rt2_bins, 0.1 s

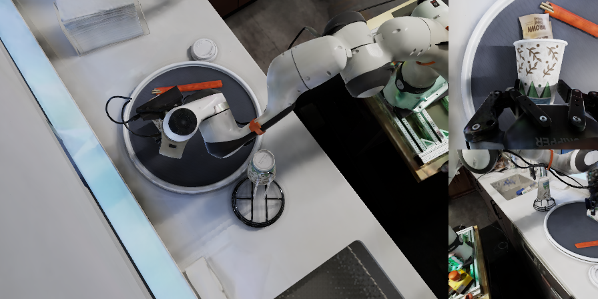R 771 -201 68, 2 -33 -94, -100 -7 0, 64. Camera 864 336 1495, -14 -27 -95, -89 46 0

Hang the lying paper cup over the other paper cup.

0 128 128 132 128 128 128 63
